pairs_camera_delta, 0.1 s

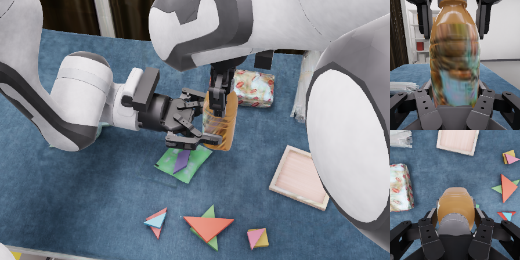R 51 -60 829, 2 60 80, -23 78 -58, 56. L 47 -10 896, 97 20 -13, -23 78 -58, 60. Camera 820, 0 -60 -80

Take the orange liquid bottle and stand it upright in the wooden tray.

R: position x=-1 y=+2 z=+2 rotation rx=+0.2 ry=+0.4 rz=+0.3 grip=-40 | L: position x=+3 y=-3 z=-4 rotation rx=-0.5 ry=+0.7 rz=-0.6 grip=-40
